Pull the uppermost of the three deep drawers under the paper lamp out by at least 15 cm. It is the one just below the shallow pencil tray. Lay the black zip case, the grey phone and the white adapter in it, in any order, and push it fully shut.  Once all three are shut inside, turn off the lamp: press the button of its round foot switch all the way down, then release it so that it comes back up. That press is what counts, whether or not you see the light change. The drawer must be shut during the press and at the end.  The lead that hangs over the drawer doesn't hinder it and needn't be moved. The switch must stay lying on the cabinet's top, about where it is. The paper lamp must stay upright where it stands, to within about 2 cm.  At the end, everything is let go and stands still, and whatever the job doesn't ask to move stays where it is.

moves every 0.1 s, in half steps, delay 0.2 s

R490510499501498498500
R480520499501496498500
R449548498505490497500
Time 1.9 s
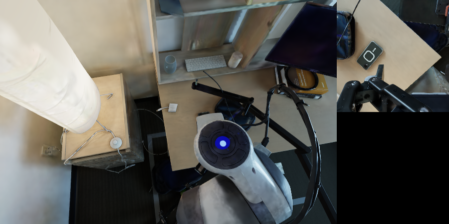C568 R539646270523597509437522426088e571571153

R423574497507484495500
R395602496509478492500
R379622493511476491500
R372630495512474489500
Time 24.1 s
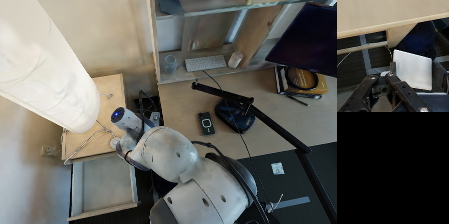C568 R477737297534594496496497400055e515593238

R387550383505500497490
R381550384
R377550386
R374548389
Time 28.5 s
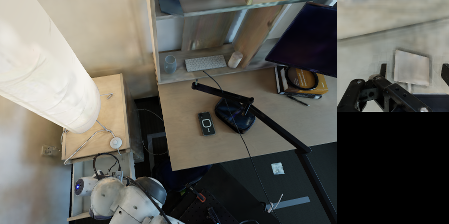C568 R430785244534594500496501400088e480629227

R609312557503530515500
R631336560507544525500
R642358559512554532500
R655382562514562536500
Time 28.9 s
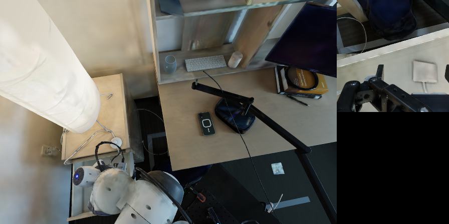C568 R441760256529596499484504401088e492607230

R662394566517568538500
R662402569518568537500
R661406571518568537500
R658410571517566533500
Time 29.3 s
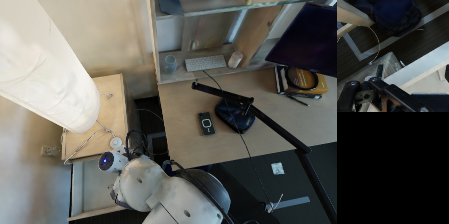C568 R463747270513599501453507412088e510589230

R658412574515564532500
R659418576515560529500
R660422578515554526500
R662428579514548523500
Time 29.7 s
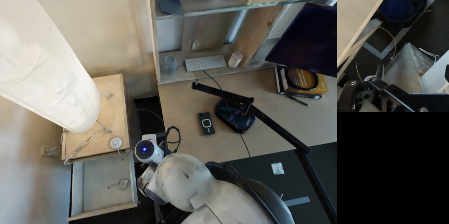C568 R488737282499600506426503433088e527579228

R662432579513546522500
R663438580517544520500
R665442582521542518500
R669450580532536515500
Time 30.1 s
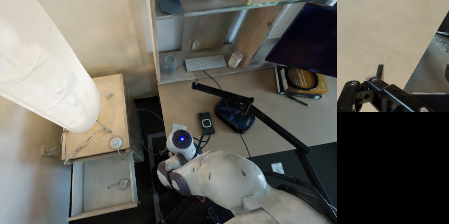C568 R513729294491599512411497455088e543575225

R673456578541534511500
R666468580544530507500
R656480585544526504500
R625492584537520503500
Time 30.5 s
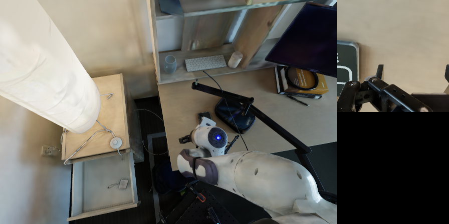C568 R543722307489594533403498475088e558575224

R601500585531516503500
R568500577524510502500
R550500567518506500500
R532498549513502500500
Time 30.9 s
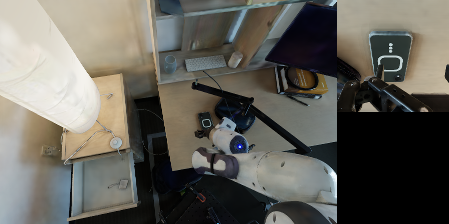C568 R557722315492589545401499485088e567578227

R522496535510500498500
R519494527507498498500
R517492523507498498500
R517492520507498498500
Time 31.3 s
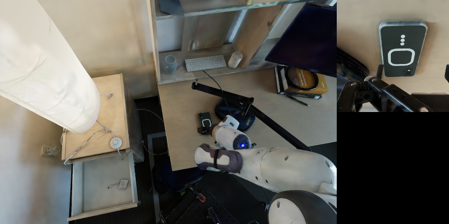C568 R558722318492588547401498486088e570580229

R516494519507498498500
R514496515505498497500
R506498511
R502500507
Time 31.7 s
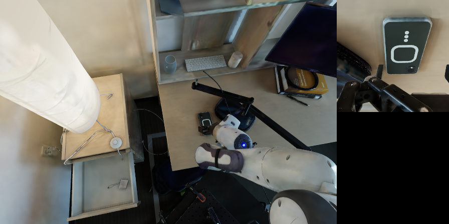C568 R560722320492587549401499485088e570581229

hold
hold
hold
hold
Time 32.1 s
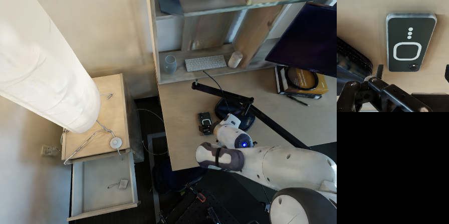C568 R560722321492587550401500484088e571582230

R500512506
R501524511
R500544521
R498558530
R498560530
R498558527
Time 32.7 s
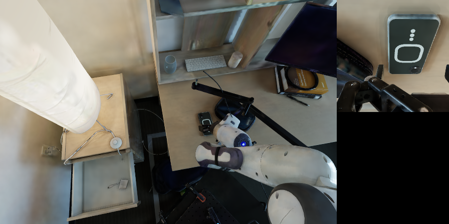C568 R561725322492587549401500484088e572585233

R499550523
R501544517
R501534511
R501528508
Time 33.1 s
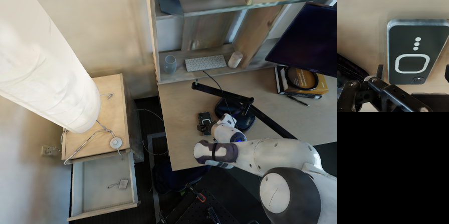C568 R560733325492587549401500484088e573591239

R500518506
R500510506
R500504506
hold
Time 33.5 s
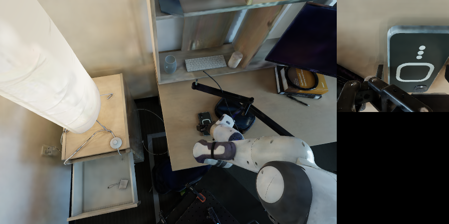C568 R560736326491586549401500484088e573594241

hold
hold
hold
hold
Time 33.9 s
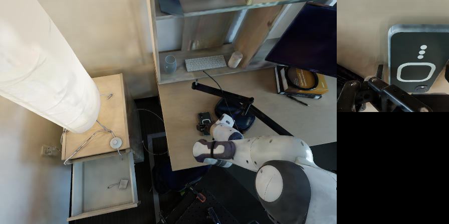C568 R560737327492586550401500484088e573594241

hold
hold
hold
hold
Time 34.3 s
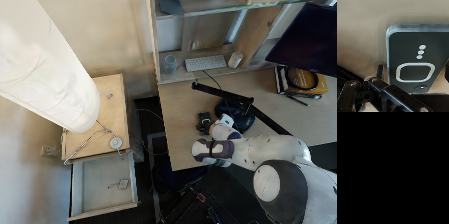C568 R560737327492587549401500485088e572594242

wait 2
R500498497500500500460
R501498498500500500460
R500498497500500500460
R498502496499500502460
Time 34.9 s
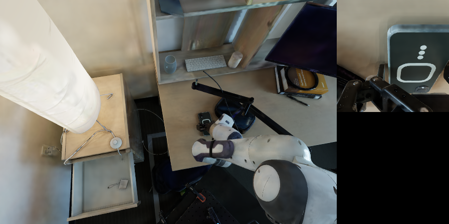C568 R560736327493586550401500485076e572594242

R500504494499500502460
R500504494499500502460
R500504494499500502460
R500504494
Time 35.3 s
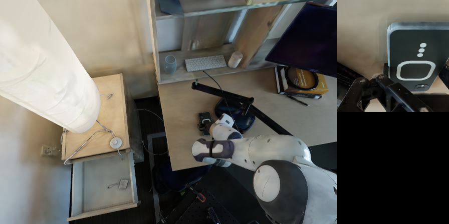C568 R560736327493586550401500485074e572594242

R500504494
R500504494
R500504494
R500490494
R500476494
R488460487
R474444481498498499490
R439434460497492497490
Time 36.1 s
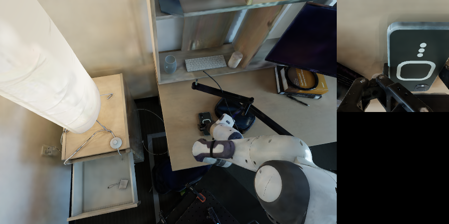C568 R561736326492586550401500485074e572593241

R410426446498490496490
R376424427497482495490
R352426414494478495490
R337434410491470495490
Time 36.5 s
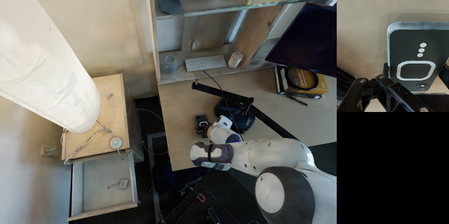C568 R551732319489588547402499479074e568588238

R337440410491464495490
R341454412491460495490
R345466416493458496490
R345482419494454498490
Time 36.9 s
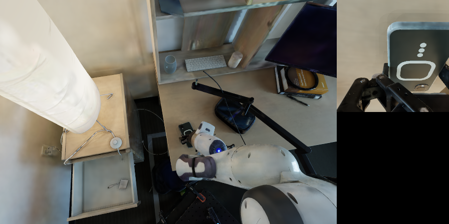C568 R522728303481591537409498458074e556580233

R343492422497452497490
R341504424501450498490
R339514427503448500490
R336524427504448501490
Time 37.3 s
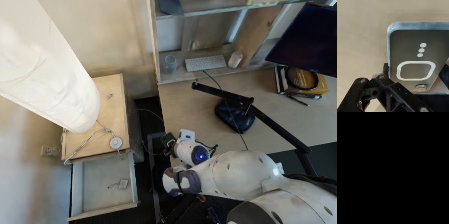C568 R502729290474593528420495440074e548579232

R336532432506448502490
R337538438507450504490
R334542444509450505490
R331546444510452506490
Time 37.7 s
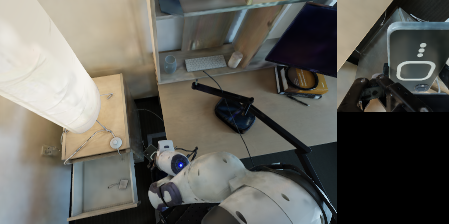C568 R476736273468593516441494419074e535583236

R330548443510454506490
R328550442509456508490
R330550440509458511490
R328550439509460511490
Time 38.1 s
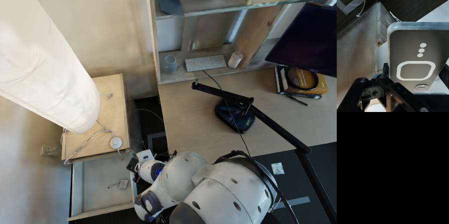C568 R456742261463593509460493409074e523590239

R328552439508462512490
R330560440509464513490
R333570440509466513490
R343590449512468513490
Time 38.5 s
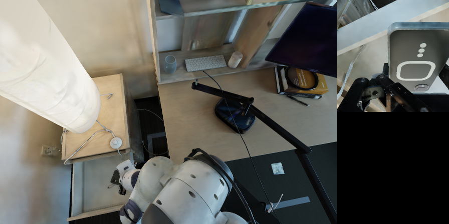C568 R434750247459591500480491402074e508601240

R354606455512470513490
R366622466514474515490
R373634472514478515490
R388634483515482516490
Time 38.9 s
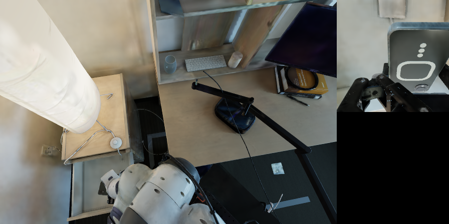C568 R416764236457590495495492400074e495616239

R397630488517484514490
R419612499515488513490
R437594509512492510490
R450568515509496511490
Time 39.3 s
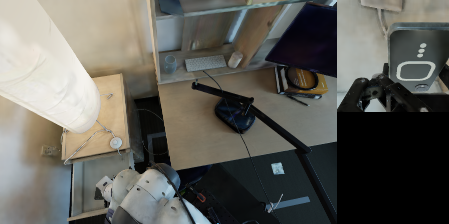C568 R405785230455589494504495400074e486637237

R460550518509496511490
R466532518509498508490
R468520515509498508490
R500500500500500500490
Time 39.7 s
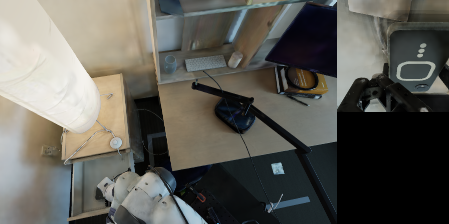C568 R403793231453588494505496400074e484647235

hold
hold
hold
hold
